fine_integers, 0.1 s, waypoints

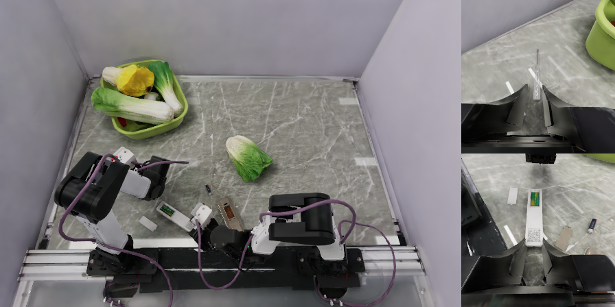R 104 107 18, 52 79 -34, 84 -55 0, 35. L 279 349 22, 50 79 -36, 84 -55 -4, 34. Camera -191 19 969, 51 -3 -86, -1 -100 3
10425,10738,1828,-19430,-10449,-13546,3453,27885,34940,2234,-19524,-10235,-13182,3409

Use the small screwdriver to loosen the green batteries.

10423,10707,1833,-19499,-10483,-13544,2268,28252,34504,1574,-19894,-10347,-13094,3494
